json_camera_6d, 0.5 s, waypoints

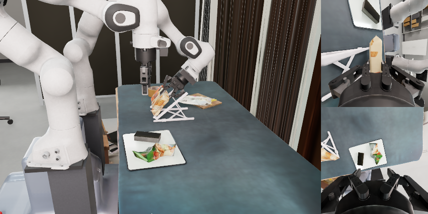R -52 -65 1028, 0 93 36, -5 36 -93, 85. L 25 -59 1424, -69 71 10, -71 -66 -25, 32. Camera 591, -1 -93 -37
{"right": {"position": [-0.052, -0.065, 1.028], "rotation": [0.999, 0.018, -0.051, -0.054, 0.360, -0.931], "gripper": 0.085}, "left": {"position": [0.025, -0.059, 1.424], "rotation": [0.109, 0.244, -0.964, -0.711, -0.658, -0.247], "gripper": 0.032}}

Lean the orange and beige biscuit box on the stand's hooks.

{"right": {"position": [-0.050, -0.065, 1.029], "rotation": [0.999, 0.014, -0.052, -0.054, 0.362, -0.931], "gripper": 0.085}, "left": {"position": [0.027, -0.056, 1.424], "rotation": [0.134, 0.253, -0.958, -0.712, -0.648, -0.271], "gripper": 0.000}}
